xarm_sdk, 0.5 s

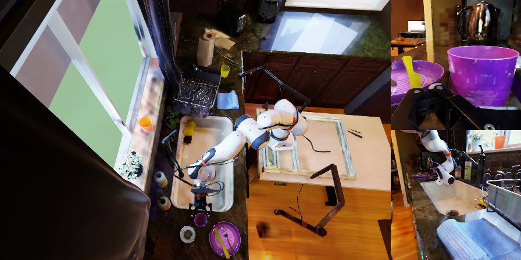R 496 641 49, -12 99 6, 99 12 -2, 76. Camera 518 752 1428, 5 -46 -89, -99 -11 0
arm.set_servo_cartesian([495.8, 641.4, 48.8, -17.2, -86.1, -66.0])
arm.set_gripper_position(733)

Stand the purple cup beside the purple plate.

arm.set_servo_cartesian([495.7, 605.8, 59.3, -21.4, -87.1, -61.6])
arm.set_gripper_position(850)
